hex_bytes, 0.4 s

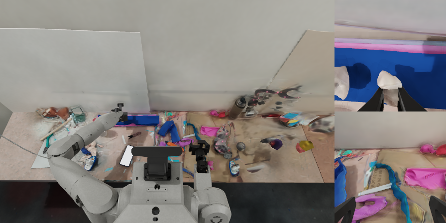R 222 1285 542, 2 35 94, 100 1 -3, 89. L -341 1360 771, -3 93 37, 100 0 6, 15. Camera 1436, 0 85 52, 100 -1 0

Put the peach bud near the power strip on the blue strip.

80080080080080080002180981E7FF800800800D61
